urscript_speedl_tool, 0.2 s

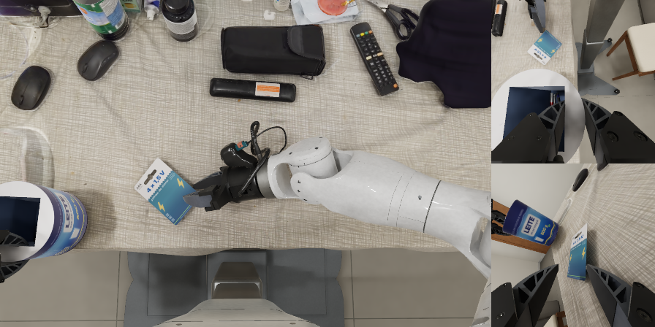R -83 799 70, -87 48 -10, 34 75 57, 49. L -355 684 -38, 33 94 4, -4 5 -100, 27. Camera 849, 2 99 16, 100 -2 0

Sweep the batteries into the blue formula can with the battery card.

speedl(in_tool([-0.004, 0.004, -0.096, 0.00, 0.00, 0.00]), a=5) # right
rq_move(113) # right
speedl(in_tool([-0.013, -0.094, 0.020, -0.01, 0.00, -0.01]), a=5) # left
rq_move(255) # left
